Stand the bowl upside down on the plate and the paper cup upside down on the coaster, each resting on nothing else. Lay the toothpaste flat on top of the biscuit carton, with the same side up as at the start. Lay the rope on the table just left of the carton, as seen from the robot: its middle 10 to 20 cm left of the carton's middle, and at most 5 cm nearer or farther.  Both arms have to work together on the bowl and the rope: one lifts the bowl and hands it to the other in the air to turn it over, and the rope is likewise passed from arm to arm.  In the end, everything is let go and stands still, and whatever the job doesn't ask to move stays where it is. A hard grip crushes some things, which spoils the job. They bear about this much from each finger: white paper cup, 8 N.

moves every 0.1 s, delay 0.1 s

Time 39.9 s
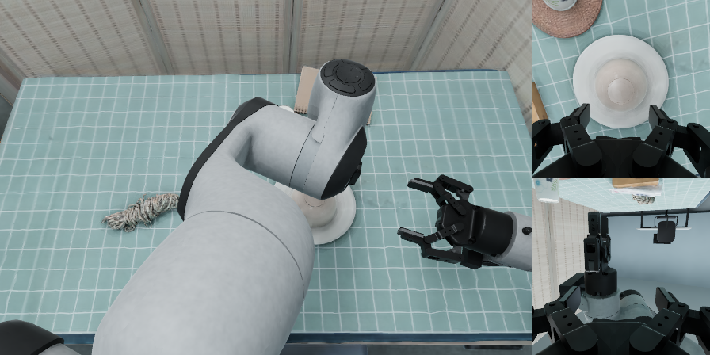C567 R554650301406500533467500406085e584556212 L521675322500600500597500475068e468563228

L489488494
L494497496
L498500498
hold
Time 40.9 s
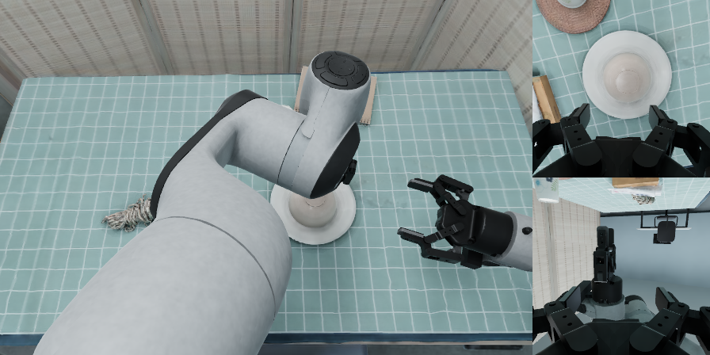C567 R554650301406500533467500406085e584556212 L518671320500600499597500475068e464560225

hold
hold
hold
hold
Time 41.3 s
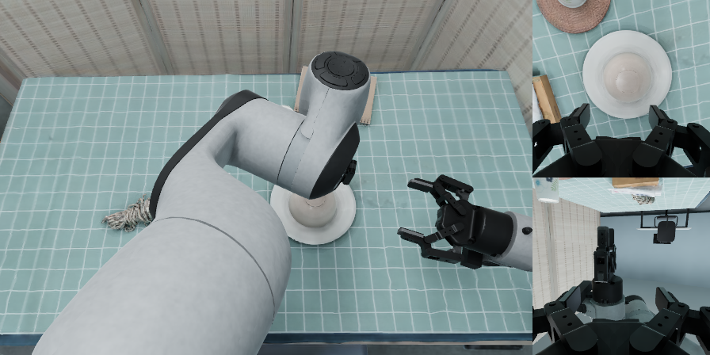C567 R554650301406500533467500406085e584556212 L518671320500600500597500475068e464560225

hold
hold
hold
hold
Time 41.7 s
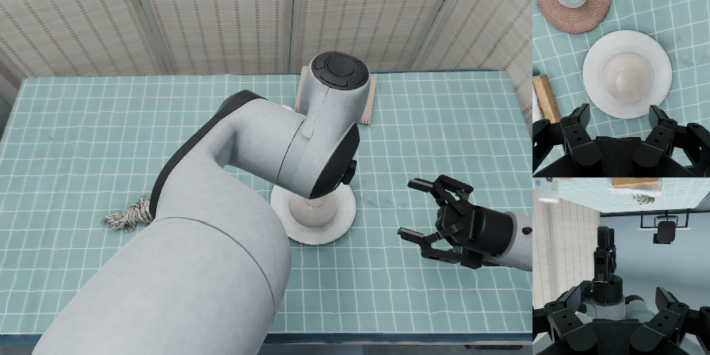C567 R554650301406500533467500406085e584556212 L518671320500600500597500475068e464560225

hold
hold
hold
hold
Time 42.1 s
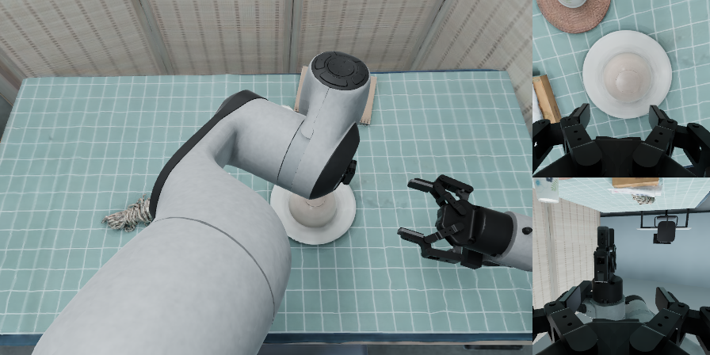C567 R554650301406500533467500406085e584556212 L518671320500600500597500475068e464560225

done
